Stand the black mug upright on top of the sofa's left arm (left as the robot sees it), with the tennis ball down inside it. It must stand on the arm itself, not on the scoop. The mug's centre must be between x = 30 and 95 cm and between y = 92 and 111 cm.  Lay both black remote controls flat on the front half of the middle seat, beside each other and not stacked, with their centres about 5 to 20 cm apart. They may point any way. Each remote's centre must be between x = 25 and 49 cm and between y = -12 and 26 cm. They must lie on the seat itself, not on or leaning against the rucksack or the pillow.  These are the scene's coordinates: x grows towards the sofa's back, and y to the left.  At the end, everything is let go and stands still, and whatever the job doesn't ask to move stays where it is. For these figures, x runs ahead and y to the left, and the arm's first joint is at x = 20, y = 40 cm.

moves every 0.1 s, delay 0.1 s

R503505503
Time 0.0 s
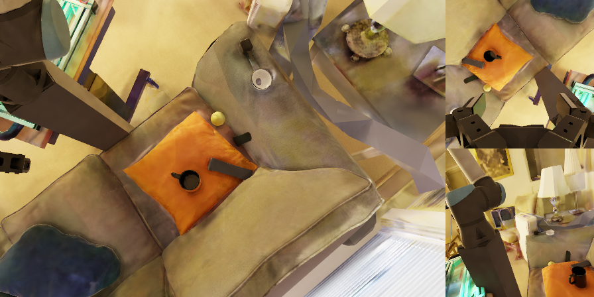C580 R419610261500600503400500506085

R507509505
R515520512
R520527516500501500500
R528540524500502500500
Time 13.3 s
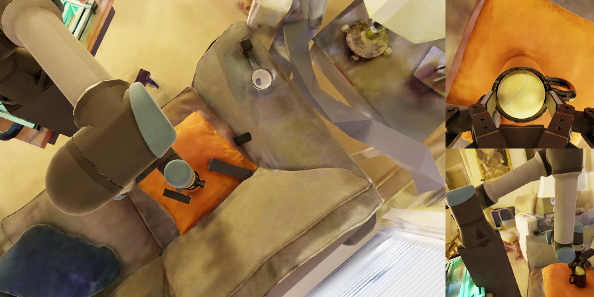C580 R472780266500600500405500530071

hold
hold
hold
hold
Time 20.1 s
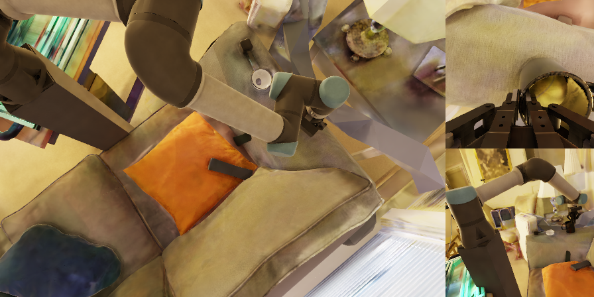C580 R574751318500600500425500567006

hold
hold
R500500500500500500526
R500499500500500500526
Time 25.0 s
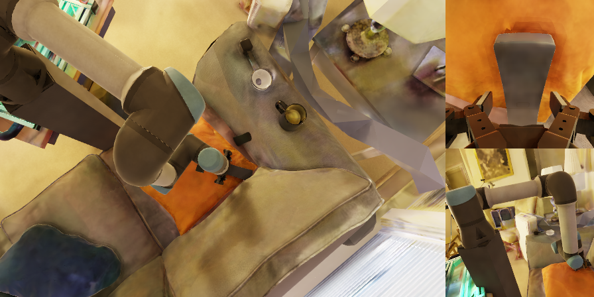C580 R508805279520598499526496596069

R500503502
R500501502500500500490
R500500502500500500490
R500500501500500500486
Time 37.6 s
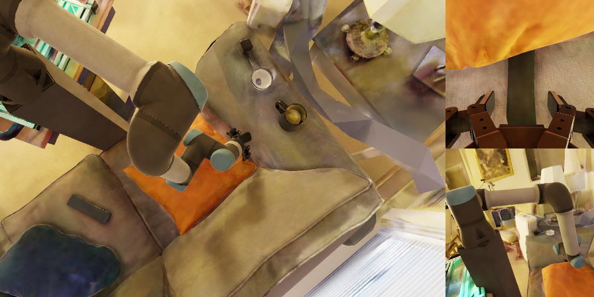C580 R526812313531586542447479582064

R504513506
R502506503
R501502501
R500500500500500500492
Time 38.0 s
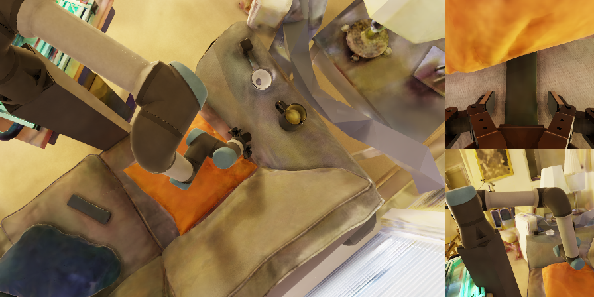C580 R527815315531585542447479582064

R500500500500500500492
R500499500500500500488
R500499499500500500495
R500497499500500500460
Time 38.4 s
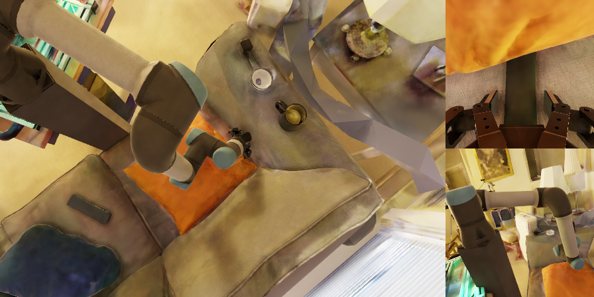C580 R527815315531585542447479582051

R501494498500500500460
R501489498500500500460
R502486498500500500460
R502489497499500500460
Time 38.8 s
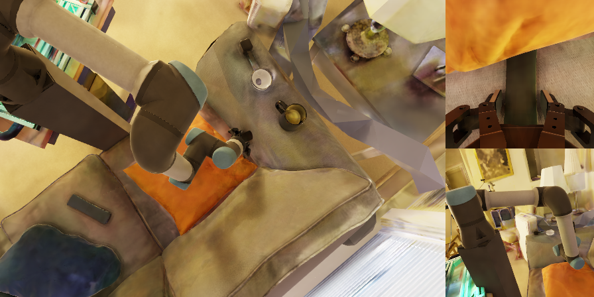C580 R526813315530586542447478582046

R503493497499500499460
R503497497
R503496498
R503497498
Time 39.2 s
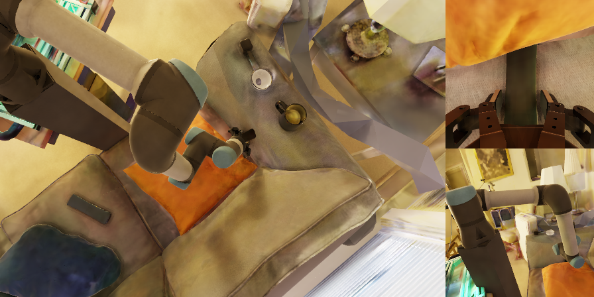C580 R527812315530586542447479582046

R502497498
R502498498
R501499499
hold
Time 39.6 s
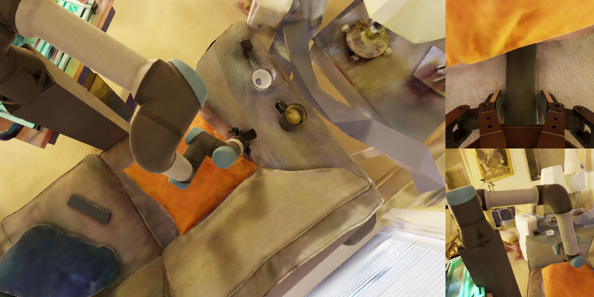C580 R527811314531586542447479582046

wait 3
R501493499502500498490
R500488499503500497490
R500476499506500492490
R499470499509500489490
R499458499507500491490
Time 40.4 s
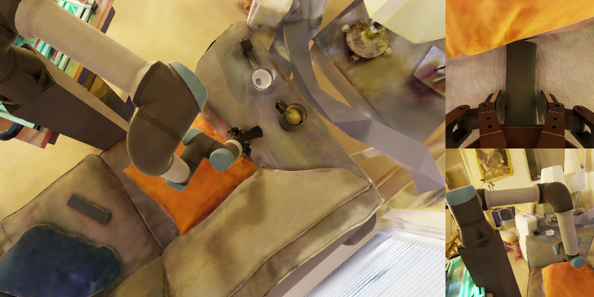C580 R527804314538580547445478581046

R500452499503500496490
R490442495500501502490
R481437490500502504490
R466442482500504507490
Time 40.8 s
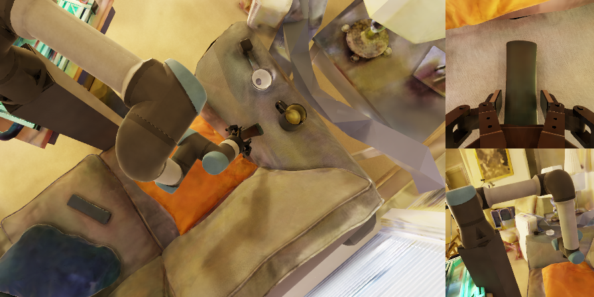C580 R524784312539578549446476581046

R460451478500505509490
R446469470501506513490
R438481466501507516490
R431495462500509518490
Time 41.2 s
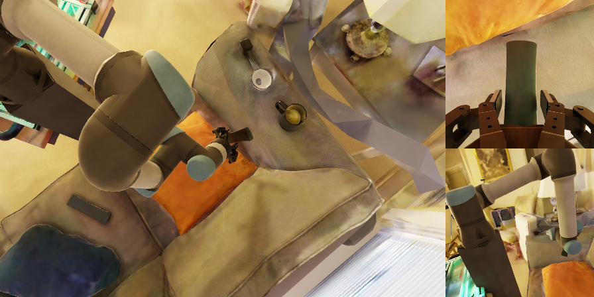C580 R506770302531583547456469584046

R430502462500510520490
R430506462499512521490
R430507462499512522490
R430509464497513522490
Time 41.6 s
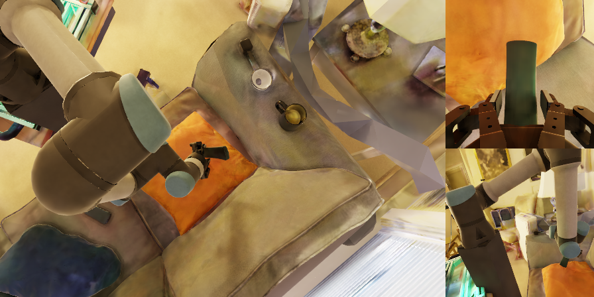C580 R481772288515589542477462589046

R429511466497513523490
R428515469496514523490
R427517471496515524490
R426520475494515523490
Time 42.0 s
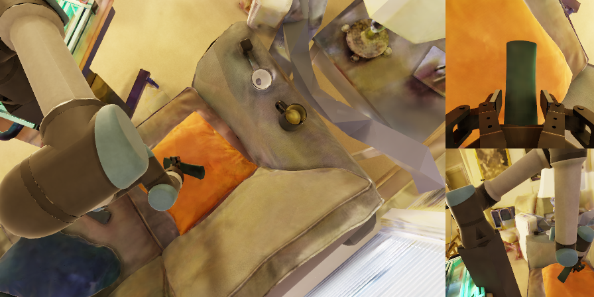C580 R456776274495593536504464593046

R426522479494514523490
R425526483493513521490
R426529484493513521490
R426532487492513519490
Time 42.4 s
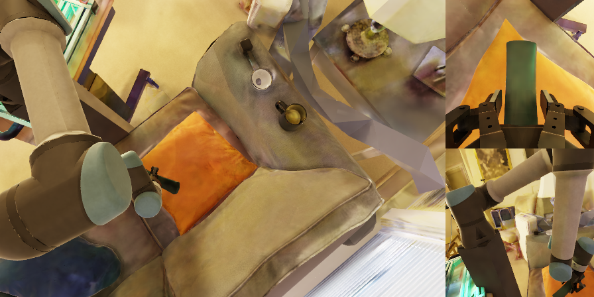C580 R429785265476593529528478593046

R427533489493512518490
R427534491493510516490
R428534491493509515490
R429536492494508512490
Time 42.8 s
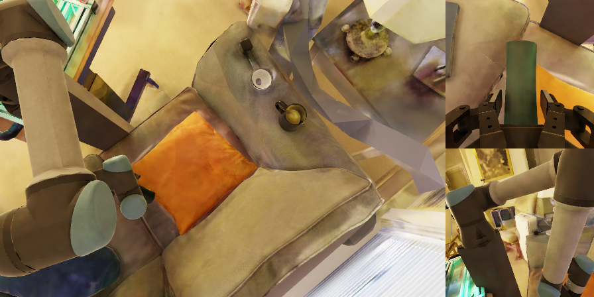C580 R403796260460589524544495590046

R430537492495507510490
R436542492497504506490
R442546492499502503490
R457546495
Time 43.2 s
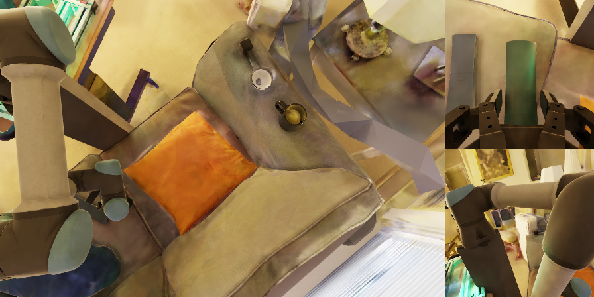C580 R380811254454586522550505587046

R468542497
R484535500
R492531503
R499523505
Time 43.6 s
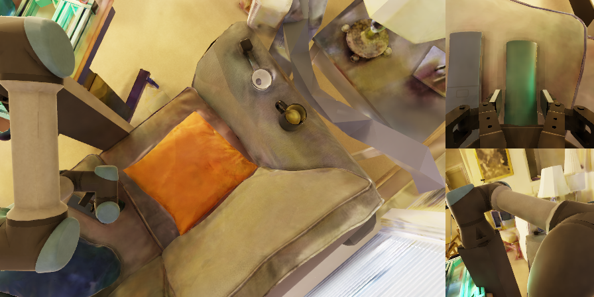C580 R372824252454586522550504587046

R499516506
R500508505
R500504505
R500502506
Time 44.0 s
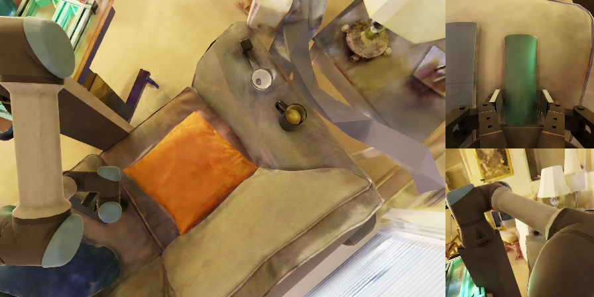C580 R371828252454586522550504587046

R500502506
R500502506
R500501504
R500501502
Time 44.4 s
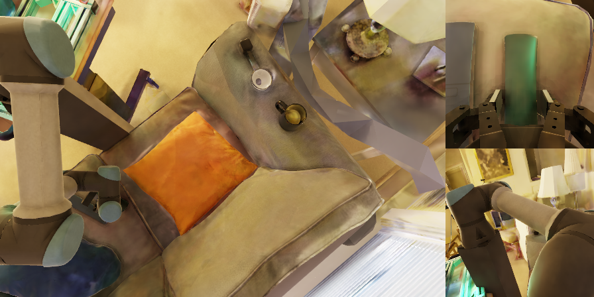C580 R371828253454586522550504587046

hold
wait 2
R500500501500500500518
R500499501500500500518
R501499501500500500518
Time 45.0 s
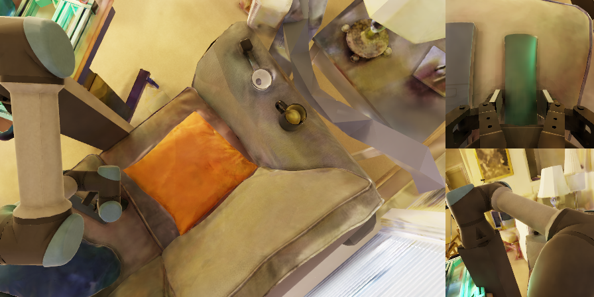C580 R371828253454586523550504587052

R501499500500500500512
R503493498
R505488496
R511474492
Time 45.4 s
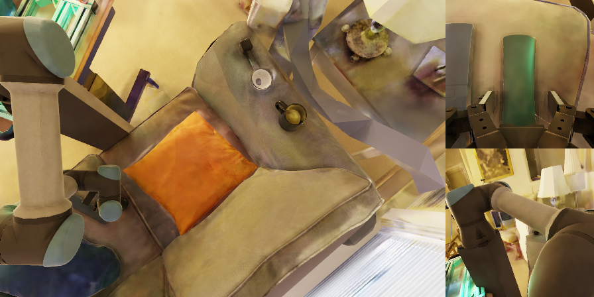C580 R372826254454586523550503587064

R516465489
R522452486
R524446485
R523448485
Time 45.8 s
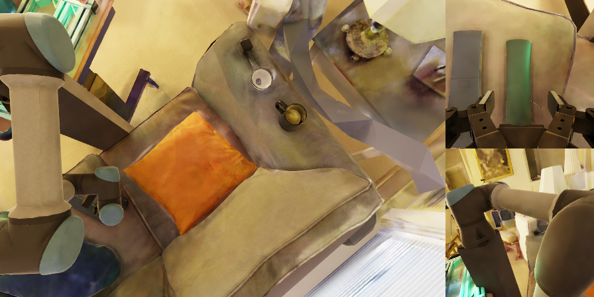C580 R379811251454586523550503587064

R520454486
R514469490
R510477492
R505489495
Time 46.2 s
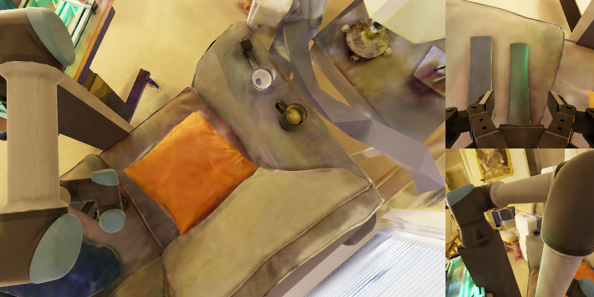C580 R384799248454586523550503587064

R503494496
R502498497
R501498498
R501498498
R501498497
R501499497
R501499498
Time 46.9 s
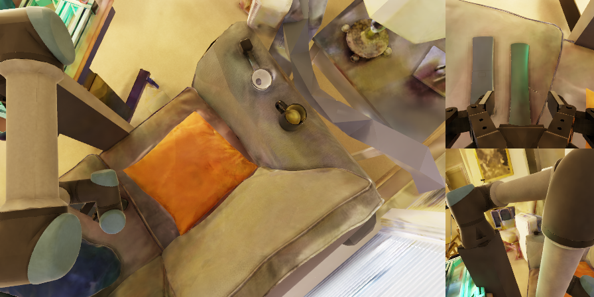C580 R385797247454586523550504587064

hold
hold
hold
hold
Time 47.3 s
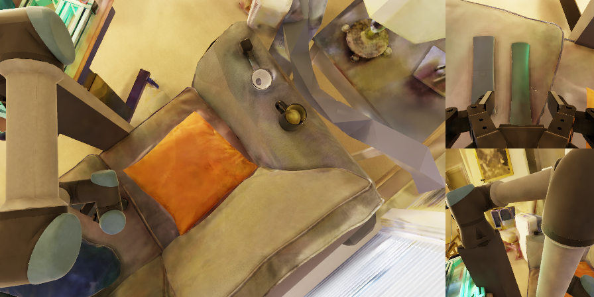C580 R385797247454586523550504587064

hold
hold
hold
hold
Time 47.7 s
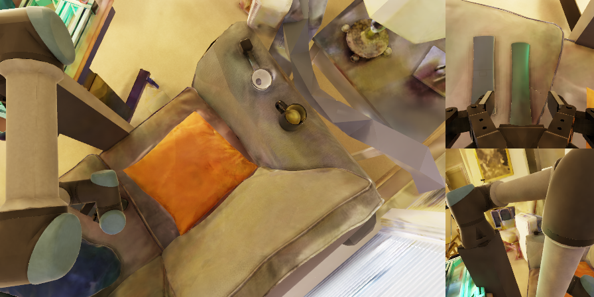C580 R385797247454586523550504587064

hold
hold
hold
hold
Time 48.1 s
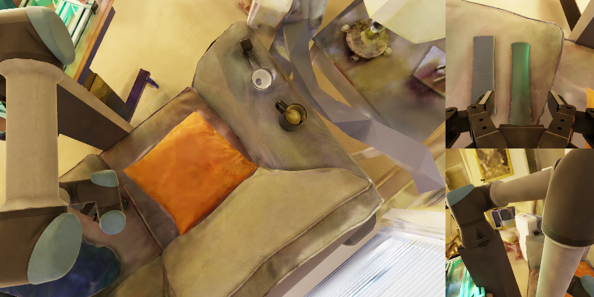C580 R385797247454586523550504587064

hold
hold
hold
hold
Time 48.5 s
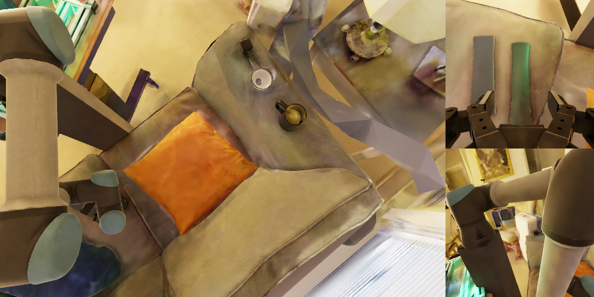C580 R385797247454586523550504587064

done
